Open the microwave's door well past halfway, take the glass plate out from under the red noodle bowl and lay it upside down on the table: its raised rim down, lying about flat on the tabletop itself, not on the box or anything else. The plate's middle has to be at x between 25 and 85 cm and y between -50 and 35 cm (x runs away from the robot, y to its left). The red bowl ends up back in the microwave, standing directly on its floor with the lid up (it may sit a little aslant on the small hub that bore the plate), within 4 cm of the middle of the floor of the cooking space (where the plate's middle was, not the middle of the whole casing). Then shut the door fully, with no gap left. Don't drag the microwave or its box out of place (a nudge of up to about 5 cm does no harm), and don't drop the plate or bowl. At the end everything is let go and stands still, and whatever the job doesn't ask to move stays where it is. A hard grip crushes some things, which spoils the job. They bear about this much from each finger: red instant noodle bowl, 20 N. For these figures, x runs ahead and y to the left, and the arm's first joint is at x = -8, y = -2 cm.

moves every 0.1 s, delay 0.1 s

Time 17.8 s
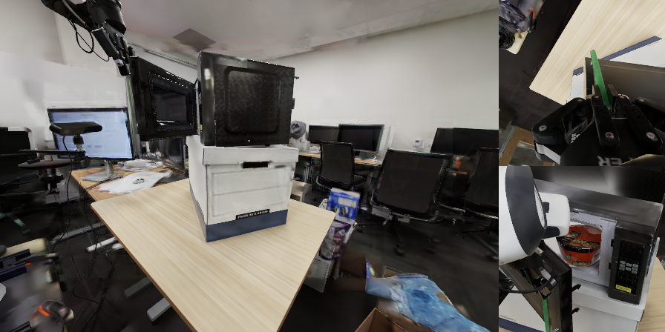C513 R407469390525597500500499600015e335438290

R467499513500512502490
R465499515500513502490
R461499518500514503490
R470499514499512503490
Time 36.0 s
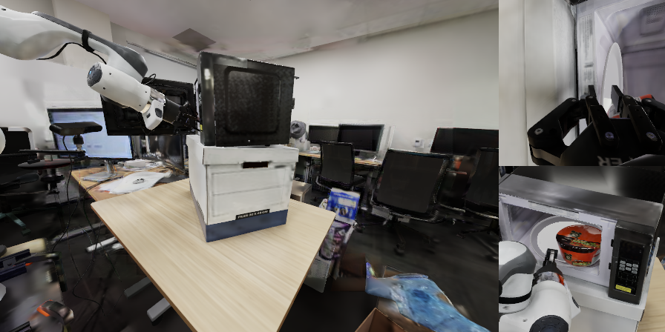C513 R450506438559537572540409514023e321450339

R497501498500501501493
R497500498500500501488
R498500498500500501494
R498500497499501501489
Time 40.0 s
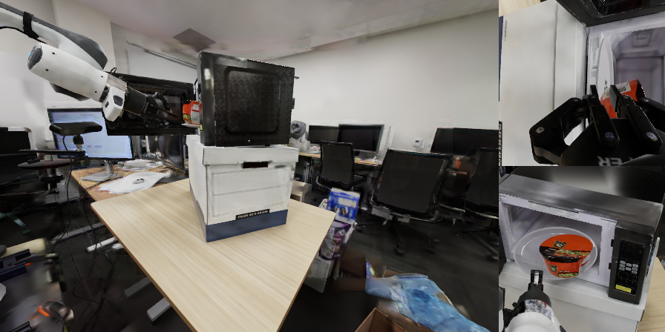C513 R428500422560537571533408519018e309452312

R510493455496498497491
R509496459496497497491
R507498465496497498491
R505500471497497498500
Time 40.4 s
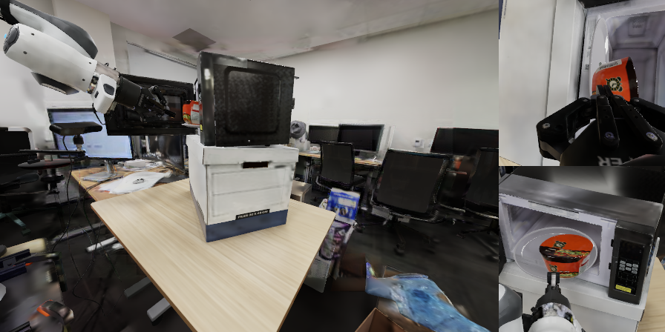C513 R432496411561537571528407524004e310451302

R503502477498498499500
R502503482
R501504485498498499490e507498481
R501504487498498500496e509496481
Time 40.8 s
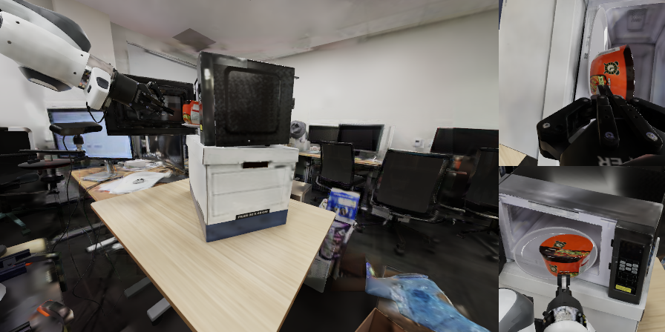C513 R434494405561536571526407525003e310452296

R502504487498498500497
R502505487498498500500
R503506487497498500500
R502506488e510496484
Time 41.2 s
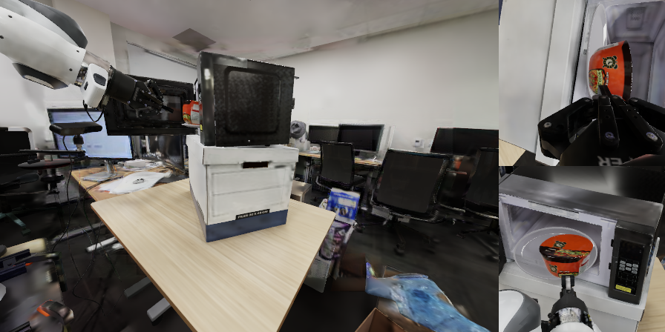C513 R435493402561536571524407527000e312452292

R500506491
R499507494
R499508496
R500509496
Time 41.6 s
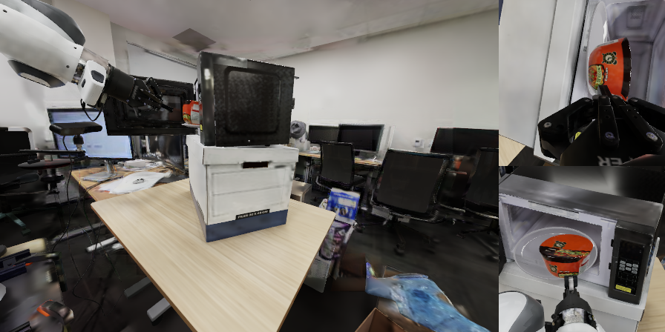C513 R435492400561536571523407528000e313451290

R500509496
R500509496
R500507497
R499505499
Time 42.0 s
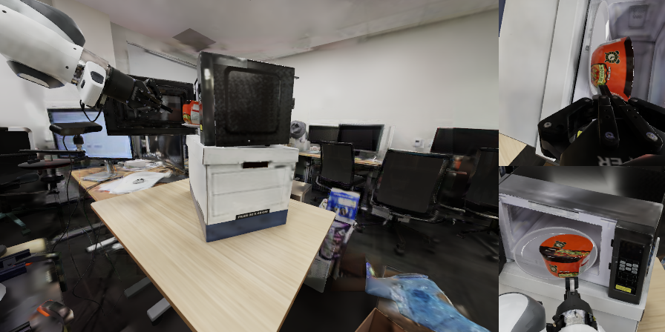C513 R436493399560537571523407529000e313451289

R499503500
hold
hold
hold
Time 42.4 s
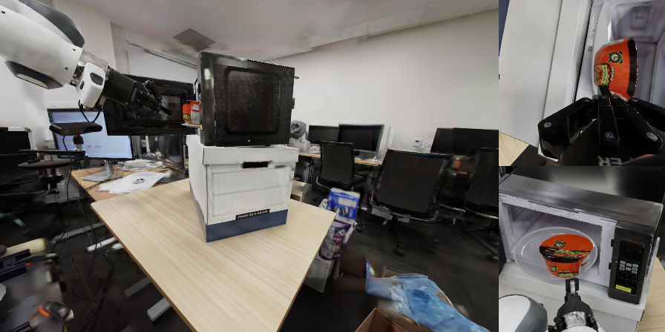C513 R435494399560538571524407529000e314451288

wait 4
Re487507510
Re477515518
Re467523525
Re460531529
R499499497e457536530
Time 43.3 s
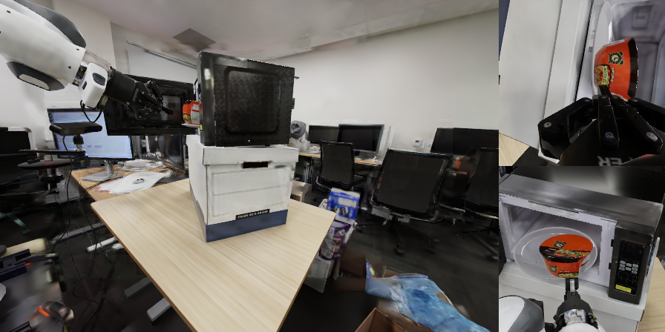C513 R436495400559539571525408529000e310453292

R498498497e459539529
R497497497
R497497499
R497498501
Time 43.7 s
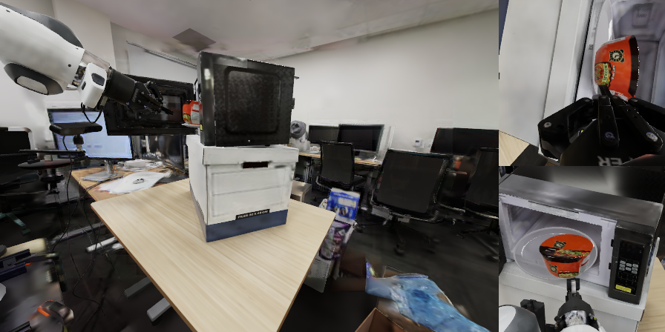C513 R436495399560538570524407529000e300462299

R498500503
R500502504
R501502504
R502502503
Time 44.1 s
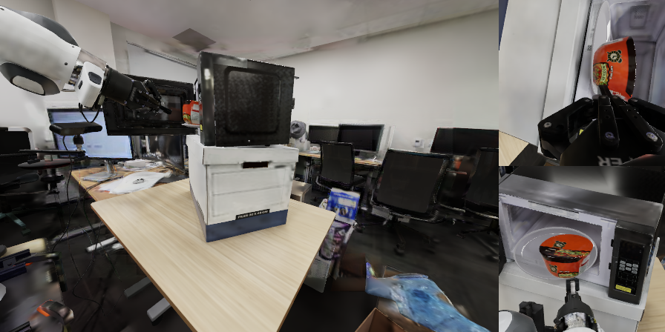C513 R435494399560537571523407529000e298465300

R502502503
R502501502
R502501502
R502499502
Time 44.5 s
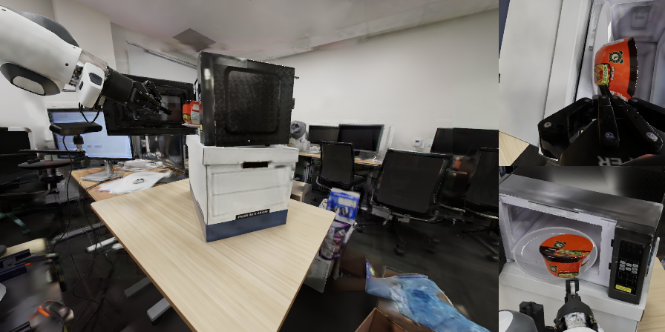C513 R435495399560538571524407529000e298465300

R502498502
R502497502
R502497501
R501498501
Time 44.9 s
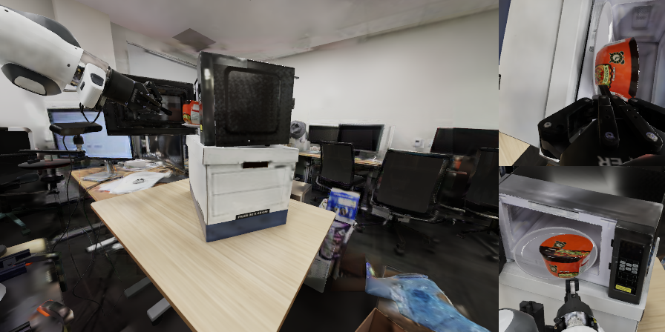C513 R435495399559538571525408529000e298464300

R501498500
R505500504499498500500
R510502509498496501500
R517505517496494503500
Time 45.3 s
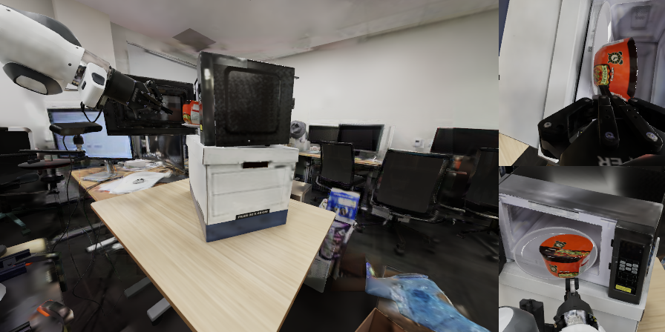C513 R436494400559538571524408529000e299463301

R524506523495492504500
R526506526495493504500
R526505527496495504500
R524504530497497502500
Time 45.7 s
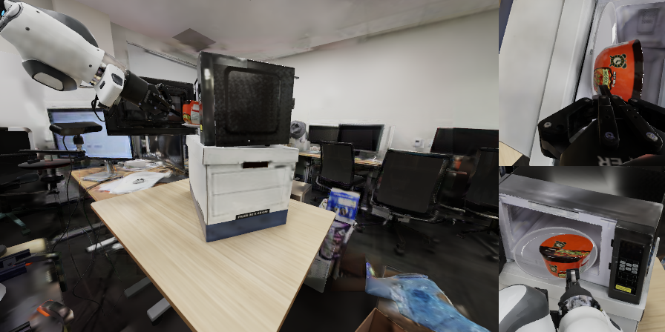C513 R441496405554543572526410535000e304456309

R521504533498499501500
R520504536
R521502537500502500500
R523501536500503499500
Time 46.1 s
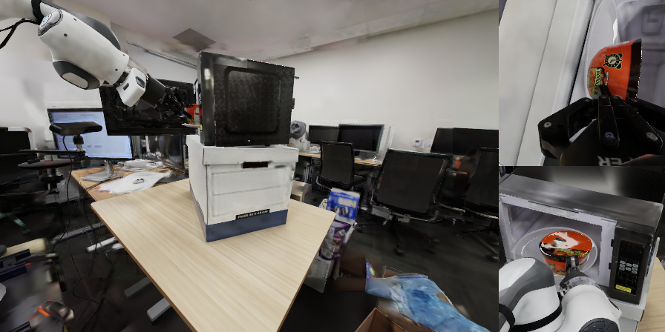C513 R448497414552546572527411537000e314449318

R524500536500504499500
R524500536501504499500
R524500537501504499500
R524501536501503499500
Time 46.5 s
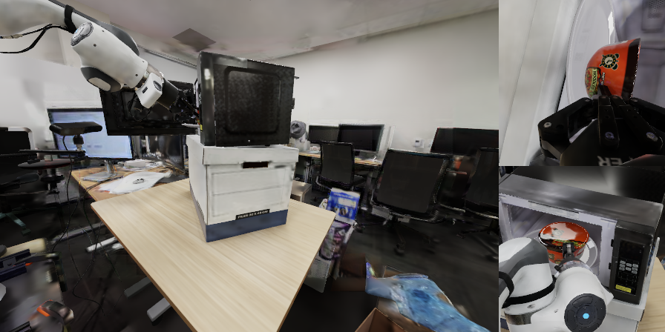C513 R454497423554546570529411536000e323444327

R524501536500503499500
R524500536500503499500
R523500536501504499500
R521500534501503499500
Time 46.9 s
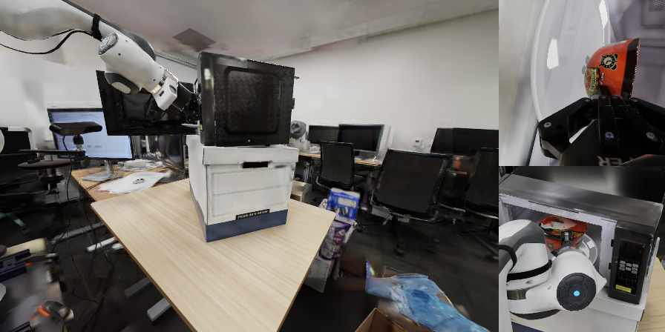C513 R462497433556546569530411536000e333441334

R519500531501503499500e540493515
R516500528500503499500
R513500526
R508500522
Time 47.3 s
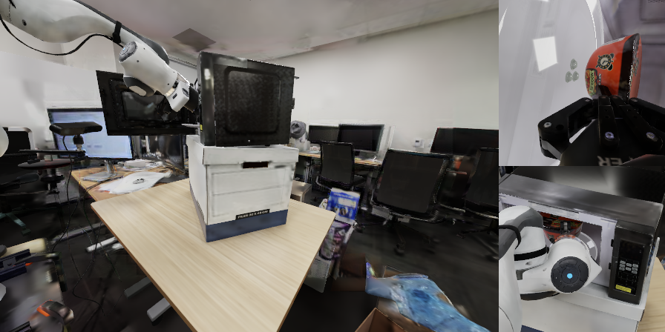C513 R469497441558546567531411534000e344440339

R505500517
R500501512
R496502508e500503506
R493504506
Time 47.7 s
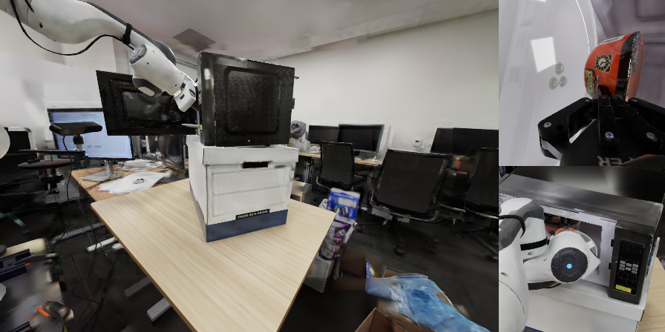C513 R473496445558545567531411533000e350439342

R491505504
R491505504
R491505504
R493505503
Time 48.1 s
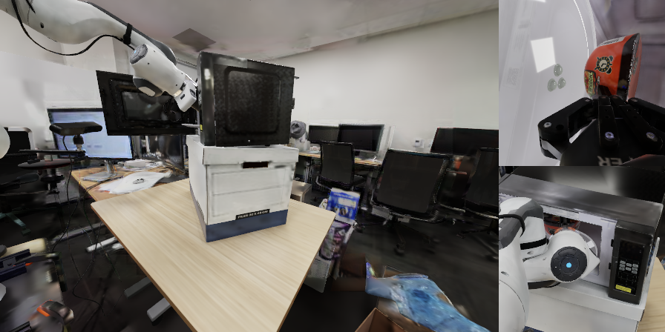C513 R473496446558545568531411533000e350439342

R495503501
R493501495
R490499489500500499500
R479499479501499499500
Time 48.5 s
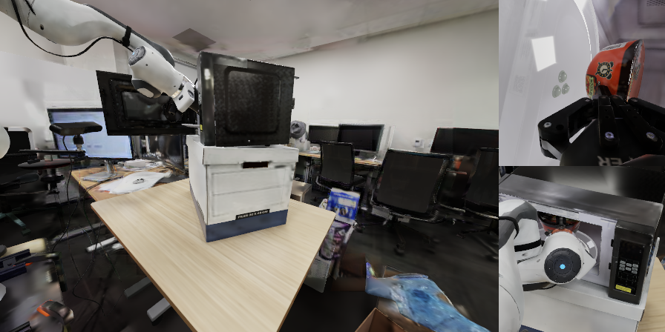C513 R471496447559546567530411534000e349440342

R470500470501498499500
R471502473501497499500
R467502472501496499500
R464502470502495500500
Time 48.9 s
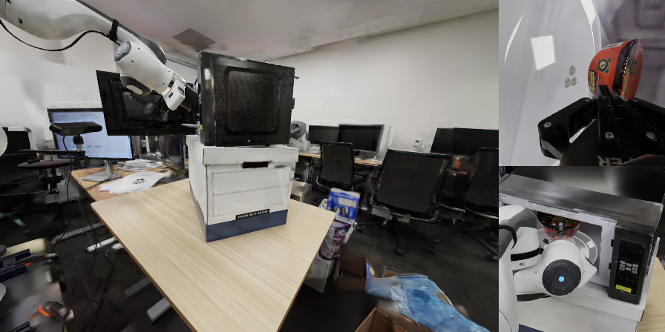C513 R465495440559545567529411534000e342439336

R464502468502495500500
R461501465502494500500
R459502463502494500500
R461502465503495501500
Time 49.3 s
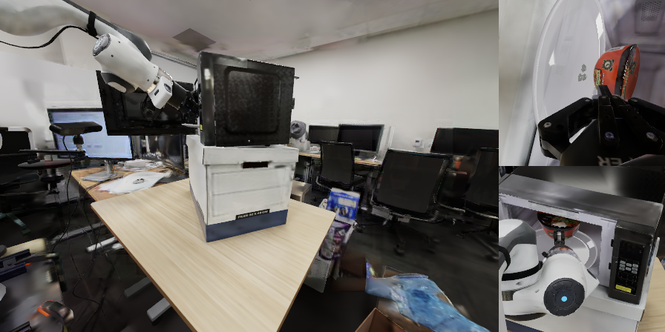C513 R456494432557544569526410535000e331441329

R461504463503496501514
R463505464503496501507
R465507465503497502505
R474507474503497502495
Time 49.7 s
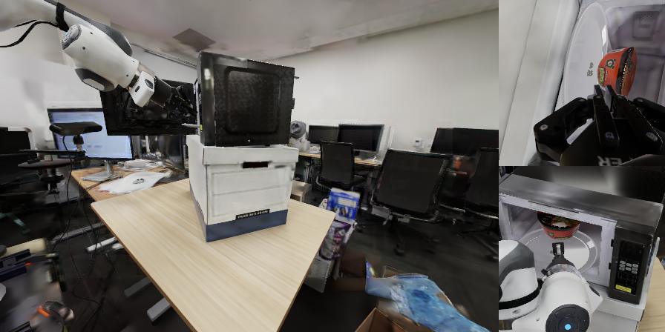C513 R447494423557542571523409535009e319445321

R477509478503497502517
R481511481503497502517
R483511482504497502514
R484511484505497502500
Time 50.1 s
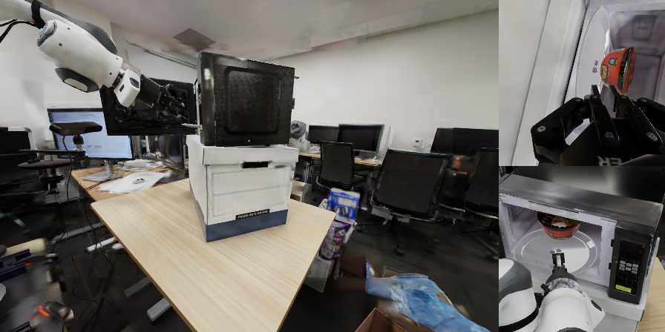C513 R442494417557541571522409534022e312450315

R485509486505497502500
R487508489504496501500
R488508491504496501511
R489508492504496500511
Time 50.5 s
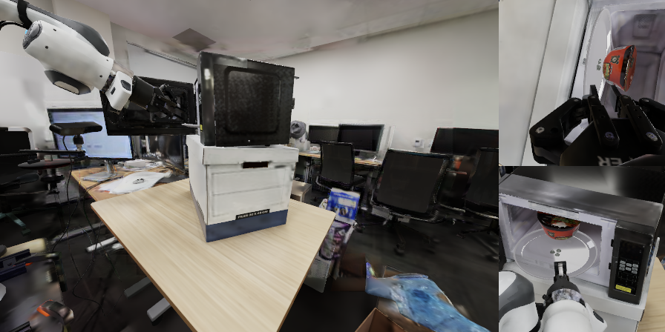C513 R440496413558539572522408532024e308453312

R489509492504496500509
R490509493504496500500e494505487
R491508495503496501500e497503488
R492507498503496501500
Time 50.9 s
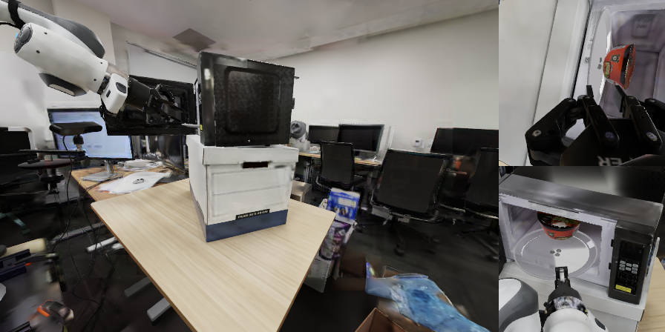C513 R439497411558537572521407530034e306455311

R493505499503496502500
R494505499503496502500
R494505500502496502500
R495505499502497501500
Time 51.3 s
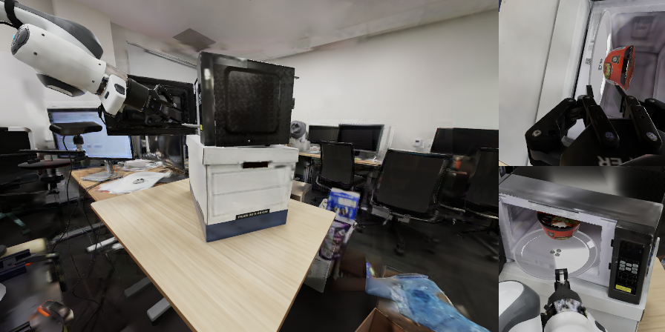C513 R438497411557536573521407530034e305455310

R496503500
R498502500
hold
hold
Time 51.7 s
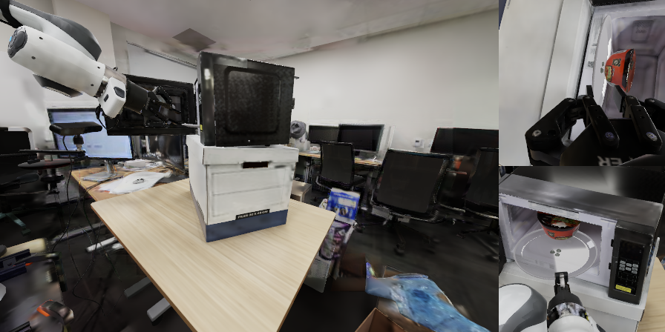C513 R436498411555536575521407529034e305455309

hold
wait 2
R504504503499499501500
R507508506
R514516512499498502500
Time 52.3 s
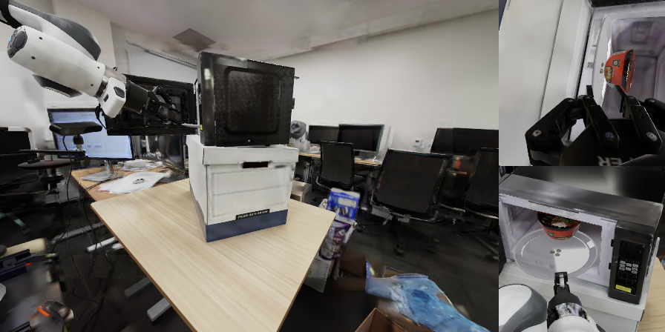C513 R436498411555535576521406529034e305455309

R520522516498497503500
R519520515498498503500
R521516520
R519510523
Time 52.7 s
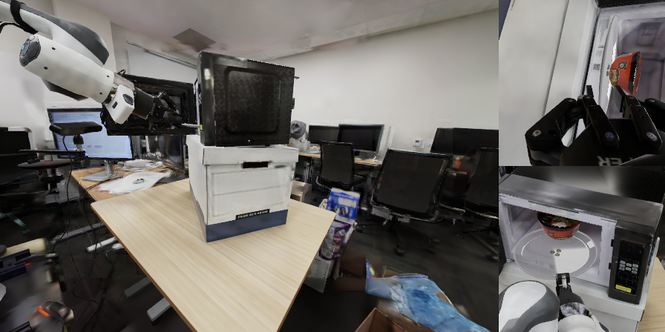C513 R439503413552536577521407530034e307454314

R516507523
R515506522
R514505521
R513504519
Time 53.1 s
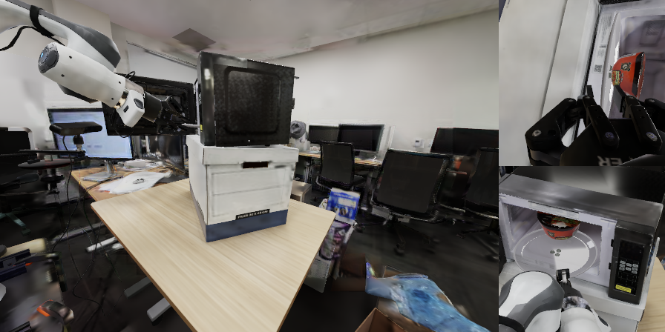C513 R442505417552537577521407530034e311451320

R512504518
R511504516
R511504515
R511504515
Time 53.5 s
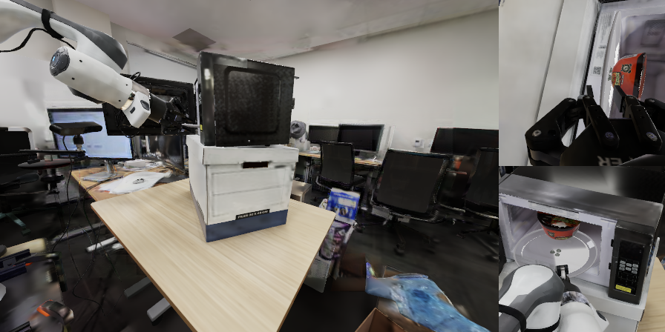C513 R444505420552537577521407530034e313450324

R510503514
R508503512
R507503510
R506503509
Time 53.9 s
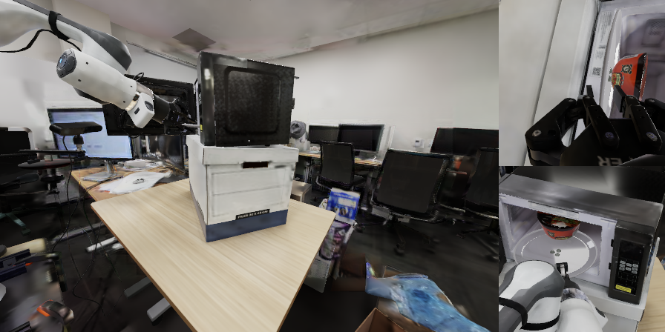C513 R446505422552537577521407530034e315449326

R505503508
R505502508
R504502506
R504501504499501501466
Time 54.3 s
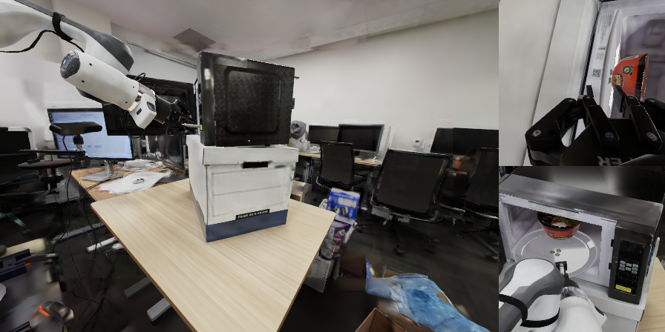C513 R446506424551537577522407530034e316449327

R503501501499501500466
R501501499499501500468
R500500498499501500479
R500497498500501499489
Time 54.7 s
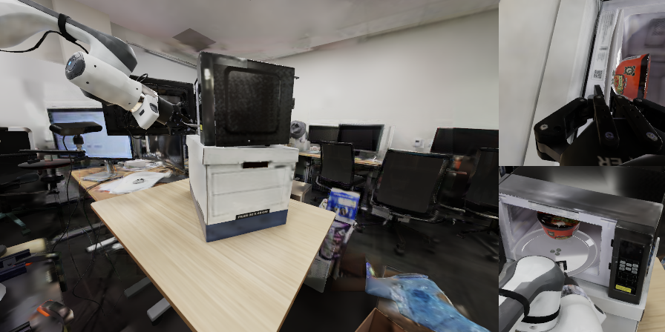C513 R447507425551538577523408531010e318448328

R500498498500501499490
R500498498500500499490
R499499498
R499499498
R499499498
R499499498
R499499498
R499499498
R499500498
R499500498
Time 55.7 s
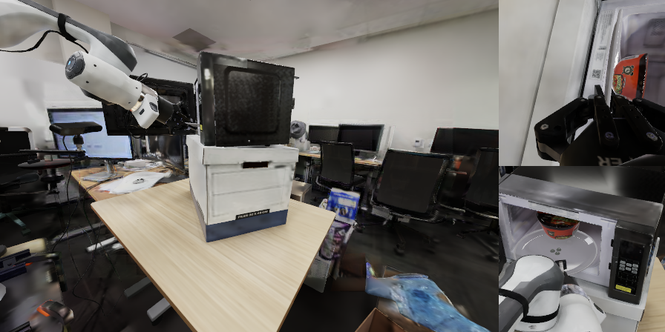C513 R447506425551538577522407531010e318448328

R499501498
R499501498
R499501498
R499502498
R499502498
R499502498
R500502499
R500502499
hold
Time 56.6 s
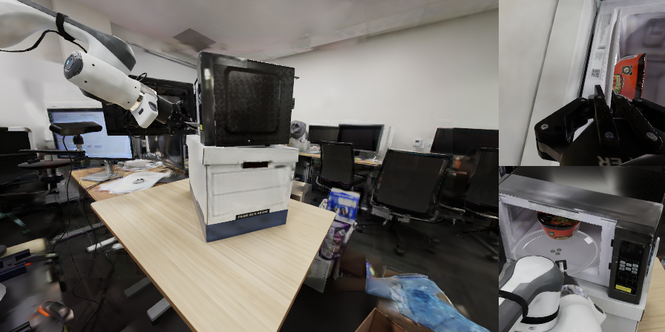C513 R447506424552537577521407531009e317448327

hold
R499500498500501501491
R498498496
R495494492500503501491
R493489488500505501491
R491485487500506502491
R490481487499507503491
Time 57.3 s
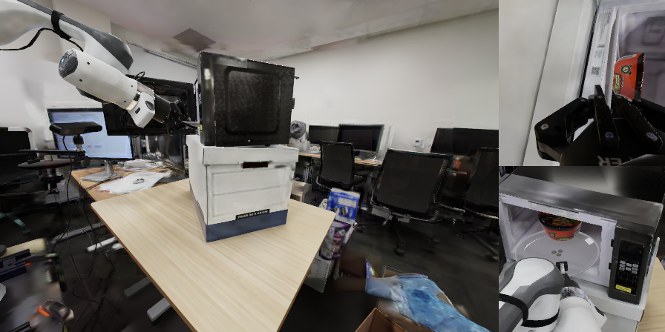C513 R446505422553537576522407530009e316448325

R491478491498507504491
R492475495498507506491
R493473500497507507491
R494473504497507509491
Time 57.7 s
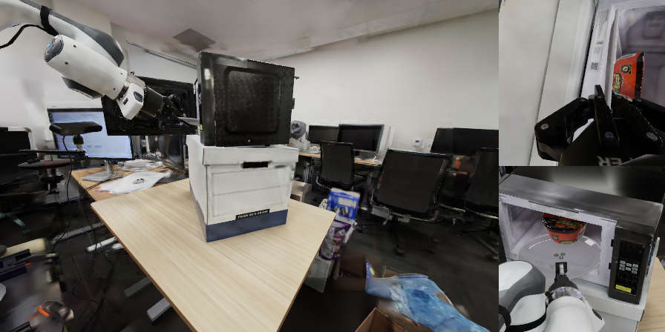C513 R443501418556542571528409532009e315448317

R496472507497507509491
R497473509497507510491
R498474509498507509491
R497474508498507508491
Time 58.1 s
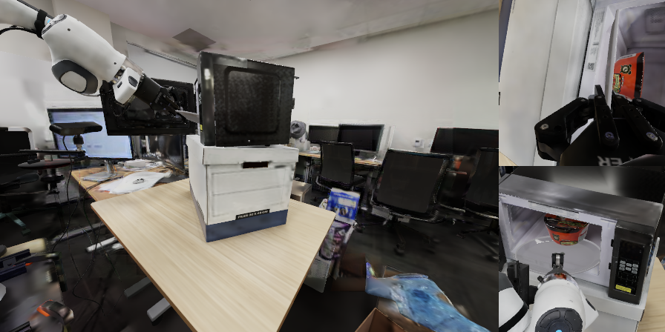C513 R441496418555552565539415535009e319444309

R497477505498506507491
R498479504498505505491
R499482505498504502491
R501485506
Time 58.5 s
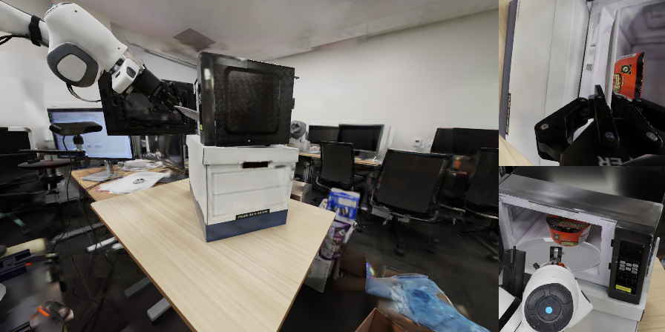C513 R439493418554558561547419535009e313448310

R502486507
R503487508
R503487508
R503487508
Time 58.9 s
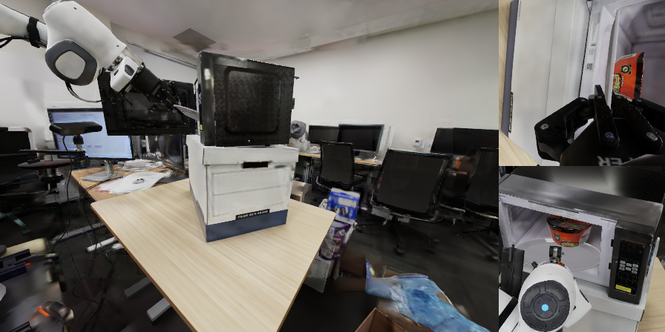C513 R439493418555558560547419535009e311450311

R503488507
R503489506
R502490505
R501491504
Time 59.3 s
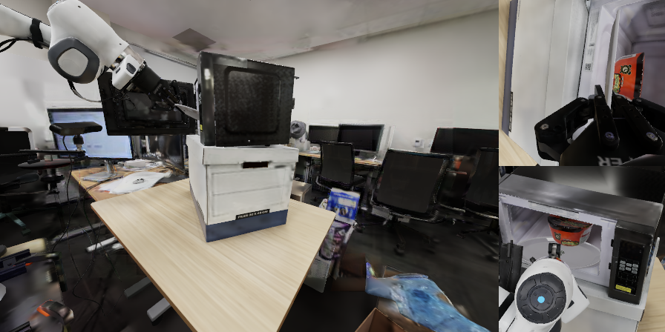C513 R439492419555559559548420536009e311451313

R500492503
R500492502
R500493502
R500494501
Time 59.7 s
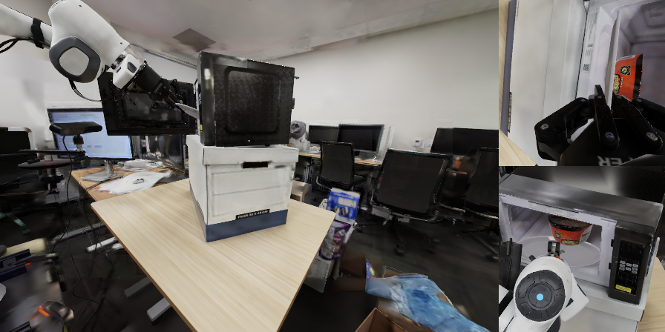C513 R439491419555559559548420536009e311451314

R501495500
R501497499
R501498498
R501498498
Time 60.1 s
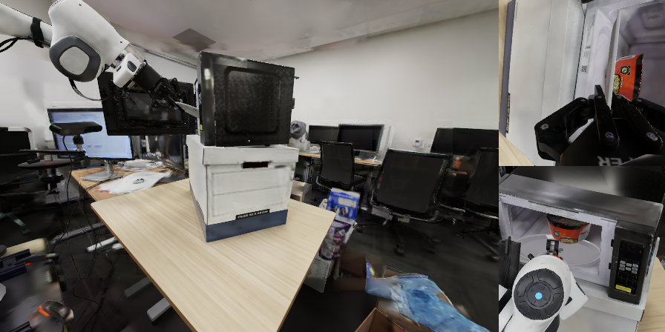C513 R439490420555559559548420535009e311451314

R501498498
R501499498
hold
hold
hold
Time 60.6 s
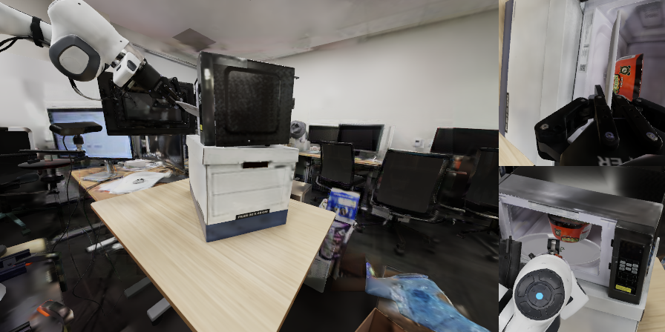C513 R440489420556558559548419535009e311451314

hold
R499502500
R499502500
R499503500
R499504499
R499507499500500502491
R499509499
R500507500500501504491
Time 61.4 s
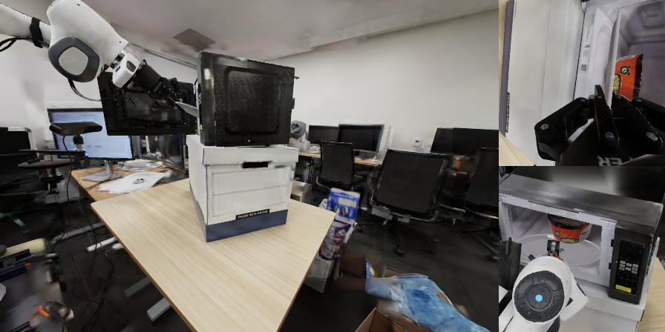C513 R439490419556558559547419535009e311451314

R500504501500501506491
R502498503499501509491
R503492504497501511491
R506486505496500513491
